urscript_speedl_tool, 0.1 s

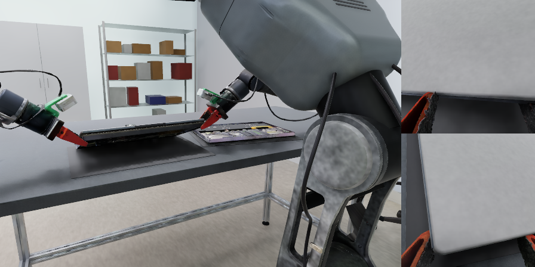R 4 171 847, -74 63 -22, -28 1 96, 61. L -319 179 669, 62 59 52, 63 1 -77, 59. Camera 254, 0 23 97, 100 0 0

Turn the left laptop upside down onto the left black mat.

speedl(in_tool([-0.045, 0.018, -0.004, -0.31, -0.08, 0.17]), a=5) # right
rq_move(108) # right
speedl(in_tool([-0.003, 0.013, 0.004, 0.19, 0.06, -0.21]), a=5) # left
rq_move(108) # left
